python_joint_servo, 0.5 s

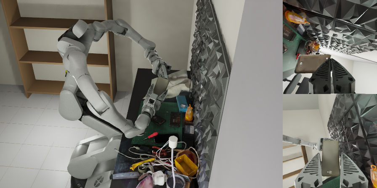R joints 5 -58 -134 -94 98 52 49, 473 -5 231, 26 96 15, 94 -22 -25, 85. L joints 11 76 87 -100 -167 47 -19, 503 35 291, 33 -94 1, 29 12 95, 0. Camera 525 -1549 1244, -9 82 -56, 99 11 0
right.servo_j([0.092, -1.018, -2.337, -1.648, 1.713, 0.915, 0.850])
right.gripper.move(0.085)
left.servo_j([0.192, 1.324, 1.521, -1.746, -2.916, 0.821, -0.326])
left.gripper.move(0.000)

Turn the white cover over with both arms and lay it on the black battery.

right.servo_j([0.095, -1.001, -2.335, -1.646, 1.711, 0.912, 0.836])
right.gripper.move(0.065)
